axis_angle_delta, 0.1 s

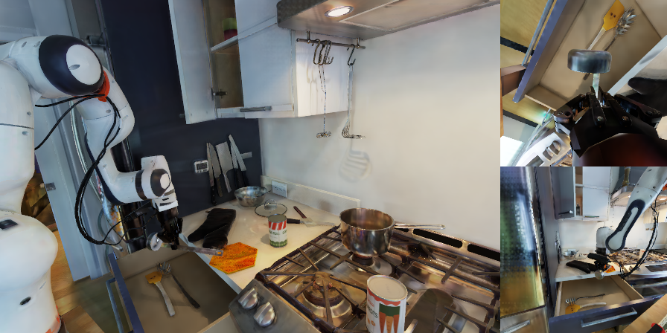R 436 188 70, 3 -7 -100, 93 38 0, 13. Camera -8 -572 552, 75 62 -24, 62 -78 -8

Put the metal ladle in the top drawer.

position: -1.1 3.8 0.4; rotation: -0.30 -0.06 -0.95 6.2; gripper: 0.0
